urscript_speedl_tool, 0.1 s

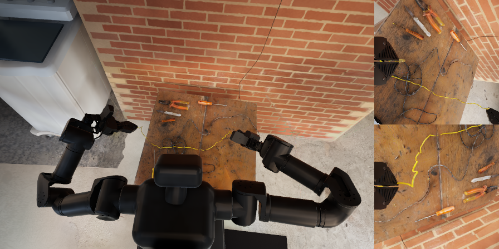R 264 1099 564, -25 76 60, 40 -49 78, 2. L -277 1062 585, 69 67 28, 38 0 -92, 2. Camera 1319, 0 87 50, 100 0 0

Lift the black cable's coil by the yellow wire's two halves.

speedl(in_tool([-0.017, -0.019, 0.041, 0.12, -0.14, 0.30]), a=5) # right
rq_move(255) # right
speedl(in_tool([0.016, 0.052, 0.103, -0.02, 0.01, 0.01]), a=5) # left
rq_move(255) # left
